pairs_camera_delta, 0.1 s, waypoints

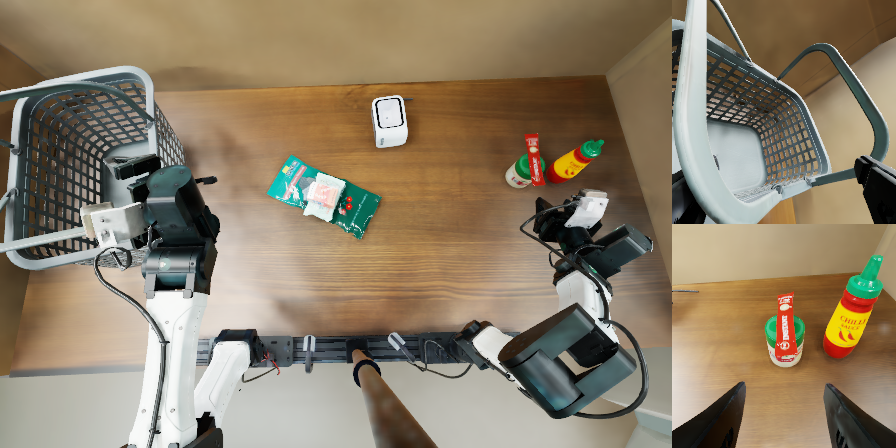R 500 -45 795, 6 -73 68, 100 6 -2, 61. L -366 -56 589, -88 -35 33, 13 -83 -54, 99. Camera 905, -2 -29 -96

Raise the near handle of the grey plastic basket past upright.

R: position x=+0 y=+0 z=+0 rotation rx=-0.1 ry=+0.0 rz=+0.0 grip=-1 | L: position x=-5 y=-43 z=-22 rotation rx=-13.7 ry=-6.6 rz=+4.4 grip=+1
